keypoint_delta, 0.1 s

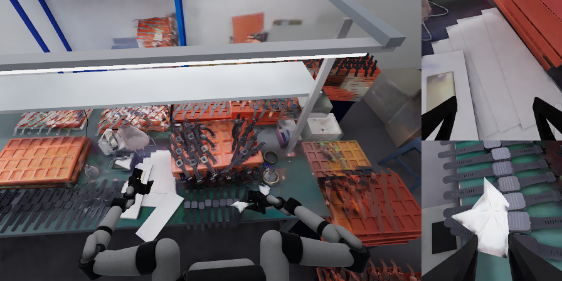R 181 1081 426, -75 65 9, 12 0 99, 30. L -379 1058 565, 28 56 78, 94 1 -34, 78. Camera 1179, -1 78 63, 100 1 0

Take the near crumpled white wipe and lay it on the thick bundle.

R488496501500498502498498493 L509496495513500490508500503
